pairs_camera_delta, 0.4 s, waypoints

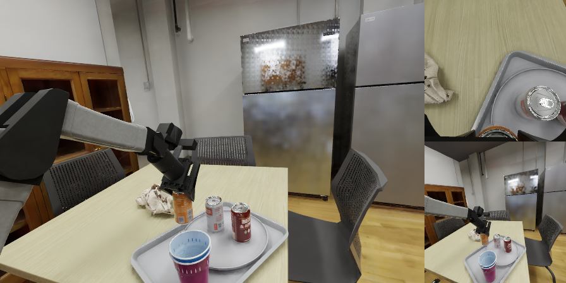R -90 176 662, 34 57 75, 91 2 -42, 55. Camera 452, -8 -97 -23

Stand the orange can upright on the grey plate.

position x=+72 y=+14 z=-63 rotation rx=+4.2 ry=+9.4 rz=+0.2 grip=-9
